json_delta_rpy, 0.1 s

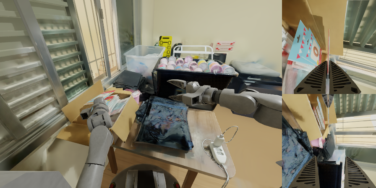R 351 -148 338, 78 56 -27, 21 17 96, 86. L 409 299 227, 91 31 -26, 19 24 95, 6. Base. Camera -237 24 649, 86 0 -50, 0 -100 0

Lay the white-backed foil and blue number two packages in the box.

{"right": {"grip": 0.73}, "left": {"position": {"x": -1.1, "y": 0.3, "z": -16.5}, "rotation": {"roll": 0.0, "pitch": 0.2, "yaw": 0.1}, "grip": 0.02}}
